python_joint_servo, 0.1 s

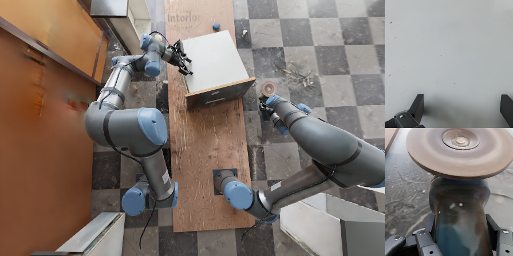R joints -122 -137 -95 -169 -113 157, 555 -631 55, 80 -4 -60, -1 -100 5, 57. L joints -88 -138 -71 -68 40 87, 751 -62 221, -5 -77 -64, -99 -5 13, 88. Camera 267 -24 975, 11 -3 -99, -5 -100 2
right.servo_j([-2.130, -2.388, -1.658, -2.945, -1.978, 2.736])
right.gripper.move(0.057)
left.servo_j([-1.537, -2.407, -1.231, -1.180, 0.699, 1.524])
left.gripper.move(0.088)

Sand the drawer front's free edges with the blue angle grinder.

right.servo_j([-2.130, -2.389, -1.659, -2.942, -1.986, 2.739])
right.gripper.move(0.016)
left.servo_j([-1.538, -2.410, -1.233, -1.183, 0.704, 1.525])
left.gripper.move(0.087)
